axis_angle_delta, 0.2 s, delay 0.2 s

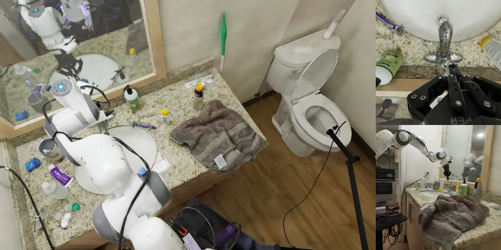R 264 757 167, 12 22 -97, -89 45 -1, 7. Camera 79 71 1151, 37 26 -89, 58 -81 0

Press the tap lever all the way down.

position: -0.4 -0.8 -2.0; rotation: 0.56 0.41 -0.72 1.0; gripper: 0.7
